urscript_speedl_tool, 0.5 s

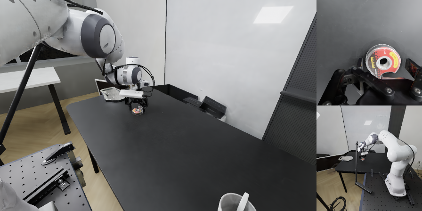R -138 509 858, 0 100 0, -97 0 23, 88. Camera 518, 0 48 88, 100 0 0

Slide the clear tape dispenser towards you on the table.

speedl(in_tool([0.000, 0.000, 0.000, -0.01, 0.01, 0.00]), a=5)
rq_move(130)
